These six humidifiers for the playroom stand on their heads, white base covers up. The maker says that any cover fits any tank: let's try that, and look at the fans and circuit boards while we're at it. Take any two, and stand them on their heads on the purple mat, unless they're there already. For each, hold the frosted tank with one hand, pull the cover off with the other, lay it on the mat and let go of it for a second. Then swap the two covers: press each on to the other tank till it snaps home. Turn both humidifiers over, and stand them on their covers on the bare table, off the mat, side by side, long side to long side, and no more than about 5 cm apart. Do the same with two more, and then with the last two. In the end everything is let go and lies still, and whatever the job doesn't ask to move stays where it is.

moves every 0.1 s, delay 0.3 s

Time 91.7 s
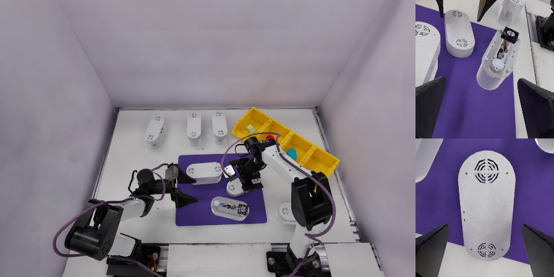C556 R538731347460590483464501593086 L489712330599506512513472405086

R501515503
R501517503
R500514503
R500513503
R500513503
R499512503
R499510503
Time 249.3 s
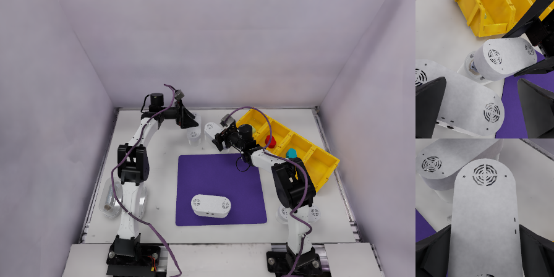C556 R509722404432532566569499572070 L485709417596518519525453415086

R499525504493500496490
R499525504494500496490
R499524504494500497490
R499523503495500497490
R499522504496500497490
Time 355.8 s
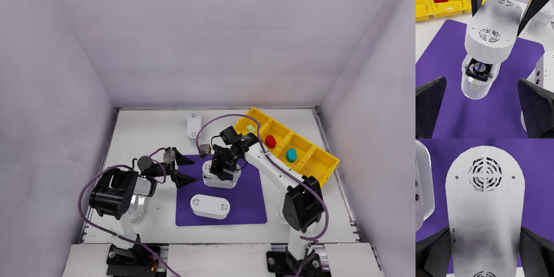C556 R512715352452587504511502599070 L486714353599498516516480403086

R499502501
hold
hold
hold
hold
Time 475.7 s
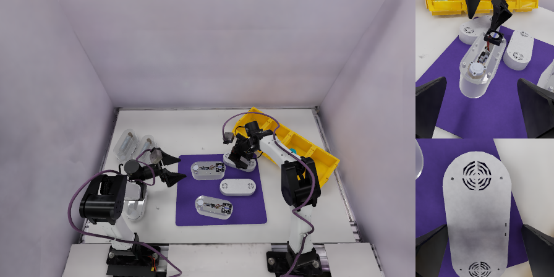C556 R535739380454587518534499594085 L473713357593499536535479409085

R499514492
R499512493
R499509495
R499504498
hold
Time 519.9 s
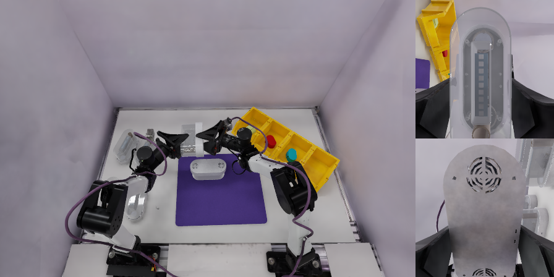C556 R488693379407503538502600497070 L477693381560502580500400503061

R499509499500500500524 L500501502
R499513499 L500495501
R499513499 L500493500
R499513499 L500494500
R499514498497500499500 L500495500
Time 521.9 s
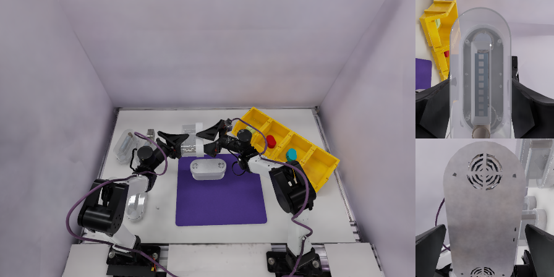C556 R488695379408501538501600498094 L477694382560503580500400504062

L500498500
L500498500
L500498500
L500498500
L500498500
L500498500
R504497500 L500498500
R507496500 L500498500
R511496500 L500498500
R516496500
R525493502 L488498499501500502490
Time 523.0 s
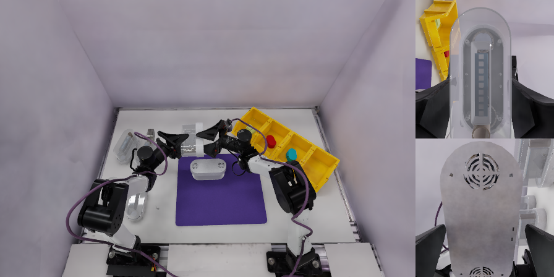C556 R488695379408502538501600497094 L477694382560503580500400504062

R532490503 L477499499502500504490
R531487501508496497500 L473501505502502511490
R528485500513493493500 L472502511503503518490
R520486496519488490500 L482506517503505524490
R512484492522485488500 L493513519501508527490
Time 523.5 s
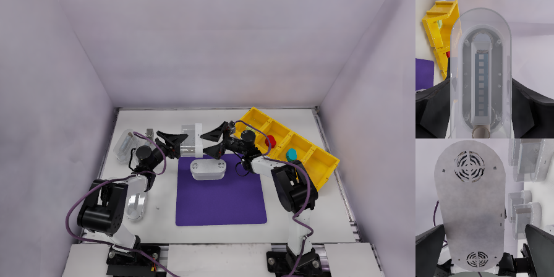C556 R494698379407504537502600493094 L474694382560504580502400503061

R506481490525482487500 L499523518498509529490
R504484489526482486500 L499532519496508530490
R504487489526482486500 L497541520494507530490
R504489488525482486500 L496548521492506530490
R504491488525482486500 L495549520491506530490
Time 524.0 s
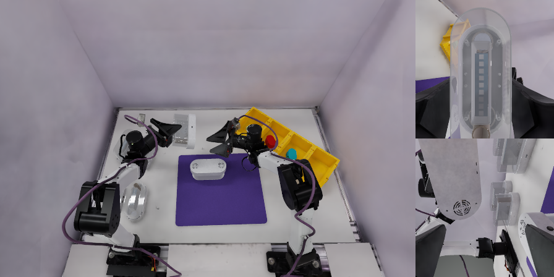C556 R500701378404512525514599507094 L468688391560509580528404490061

R504493488524482486500 L495546521492505531490
R502497487523482486500 L495542521494505531490
R501501485521481485500 L494541520494504531490
R500507485520481485500 L495542519494505531490
R498514483518481484500 L497543517493505531490
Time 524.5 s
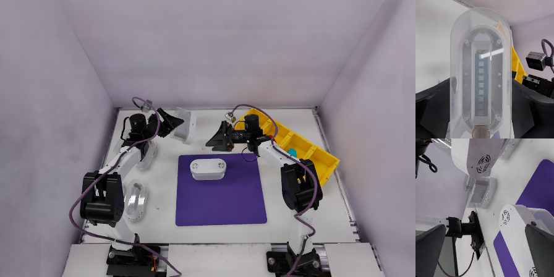C556 R500701376404525510527588539094 L466693404557529577560421486061

R498519482516481483500 L497543517493506531490
R499520483516482482500 L496542516493505531490
R501516485517483483500 L495541516494505531490
R502515485517483483500 L494540516494505532490
R502513486517483483500 L494541516494505532490
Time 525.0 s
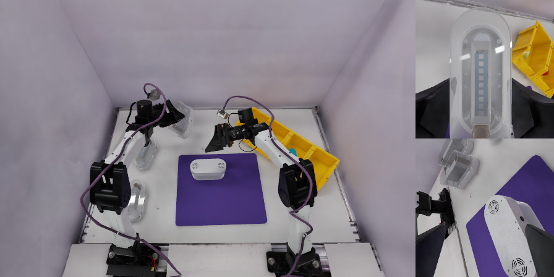C556 R499702373408538499530573562094 L465697414548542577580443482061

R502513488518482483500 L494541515494505532490
R502514487518482483500 L493545512494505532490
R503514487517482482500 L492548509493505532490
R503512488517483483500 L493554503493504528490
R503510490517484484500 L493555497493504523490
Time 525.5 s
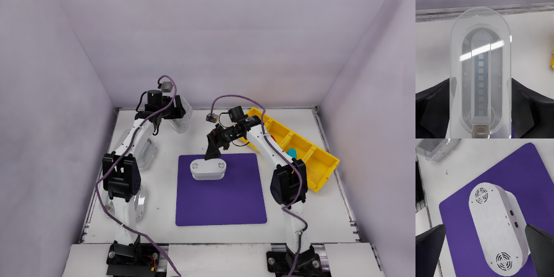C556 R498707370417556493528552581094 L465702425535553577593473477061

R504508492513487487500 L494550492492503517490
R504507493513487487500 L495547490493502511490
R503504496513488488500 L496548490492502508490
R503504496512489489500 L497548489492502506490
R502505495512488489500 L499544490493502505490
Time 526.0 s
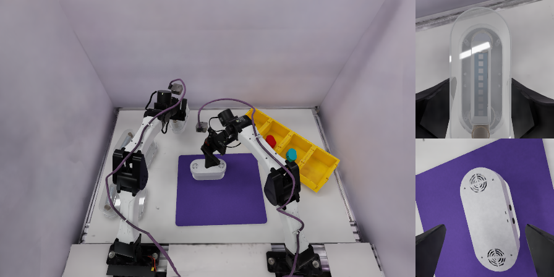C556 R498711365430571490519532593094 L464711430524560576596496474061

R501505495512488489500 L500539492494501504490
R501504496512488490500 L500538492494501504490
R501503495512489490500 L500538492494501504490
R502502495513489490500 L500540491493502504490
R503502495513489489500 L500543490492502504490
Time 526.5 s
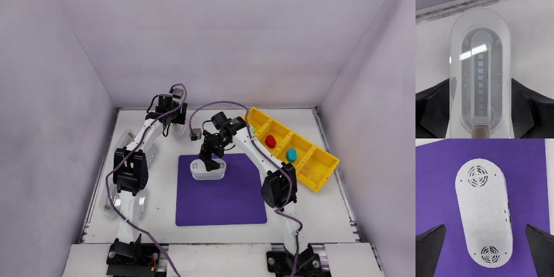C556 R498714364441580492510517598094 L463717429522562576596498473061

R503499496510491492500 L500540489492502504490
R502491499508494496500 L500537489492502504490
R503488500506496498500 L500535489492502503490
R503488500504498499500 L500533489493502503490
R503487500504498500500 L500533489493502503490
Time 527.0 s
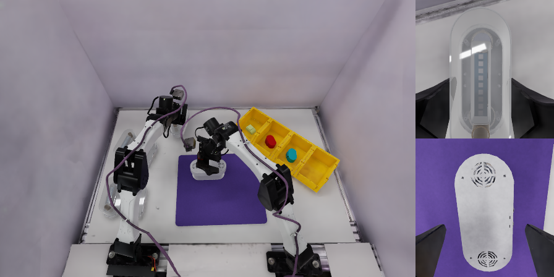C556 R497719362451587495499506600094 L463719429522561576596499474061

R502487499503498501500 L500533489492501504490
R502487499503498501500 L500530489492501503490
R501488498 L500521492494501503490
R501490498 L500512492496501502490
R501494498 L500503495
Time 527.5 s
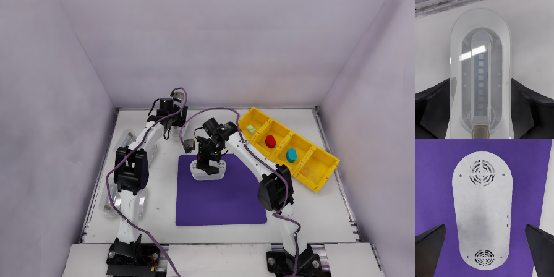C556 R498719363453588496497503600094 L462723429521563575596499473061

R501500498 L499499498
R501504498 L499497499
R500504499 L499497499
R500504499 L499497499
R500504499 L499497499
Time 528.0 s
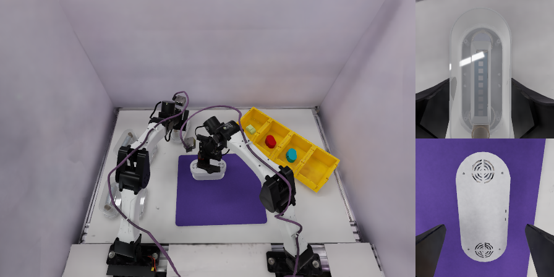C556 R498715363451587498496500600094 L463728427521566572596500472061

R500504499 L499497499
R500503499 L500497499
R500503500 L500497499
L500497499
L500497499
L500497499
L500497499
L500497499
L500497499
L500498499
L500498499
L500498499
L500498499
L500498499
L500498500
L500498500
L500500501
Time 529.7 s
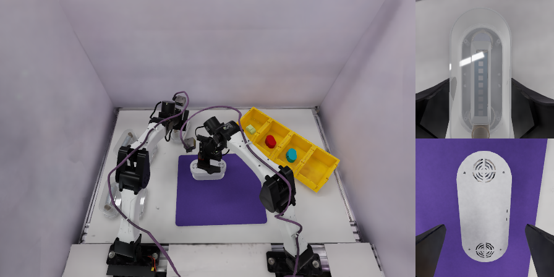C556 R498715362452588498496500600094 L463728427521567572596500472061

L500503501
L500504501
L500506501
L500504501500500499520
L500503501500500499519
R499509500 L500503501500500499519
R499516500499500500500 L500503501
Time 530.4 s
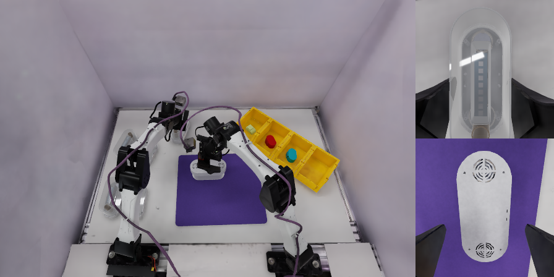C556 R498715362452588498496500600094 L463728426521567571596500472061

R499523500 L500497501
R499525500 L500489501
R497522502 L500475501
R496516503 L501462503
R496509505503500502500 L500458504
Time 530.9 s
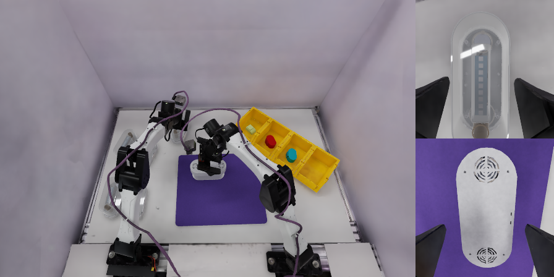C556 R499720361453588496496503600094 L463727426521567571596500472078

R496506504503500502490 L500462503
R497503503502500502490 L500474500
R498503502502500502493 L500486499
R498502501 L499494498
R499502501 L499496500
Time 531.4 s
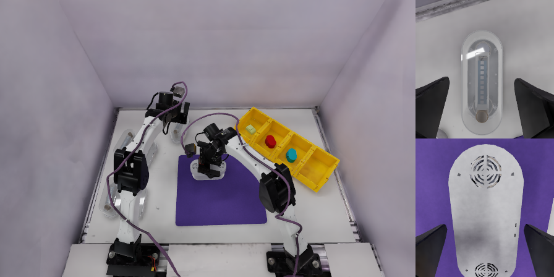C556 R499726362453588496496503600089 L463712427521565573596500472078

L500498502
R498498501 L500499503
R499499500 L500501503
L500503503
R499498500 L500506504
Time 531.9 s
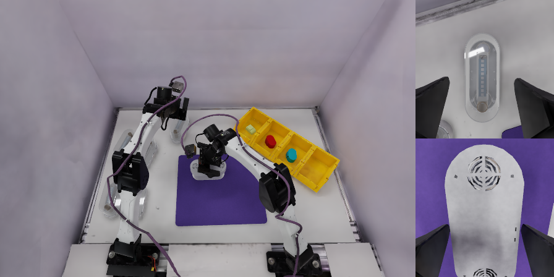C556 R498727362453588496496502600085 L463705426521565573596500472078

R498494501 L501509505
R498493501 L501513505
R499493500 L501517505
R499494500 L501518505
R500494499 L501518506
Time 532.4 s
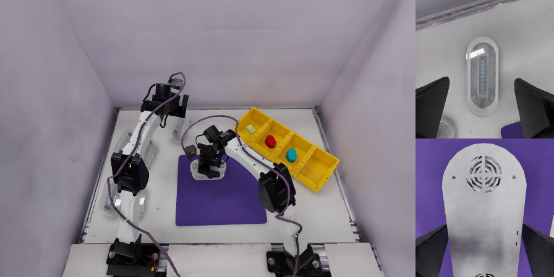C556 R498729362453588496496502600085 L463701426521565573596500472078

R500494500 L501518506
R499495500 L501517506
R499497500 L500516506
L500514505
L500508503
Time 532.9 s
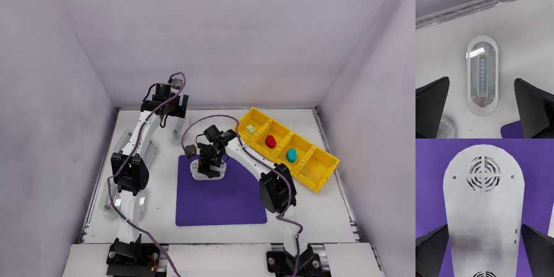C556 R498728362452588497496501600085 L463701426521565573596500472078

L500500502
L500495502
L500495502
L500495502
L500496501
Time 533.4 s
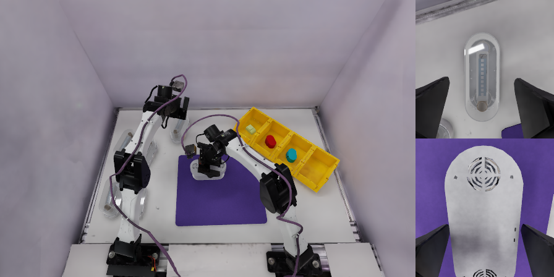C556 R498727362452588497496501600085 L463706427521567571596500472078

L501497501
L501497500
L501498499
hold
hold
hold
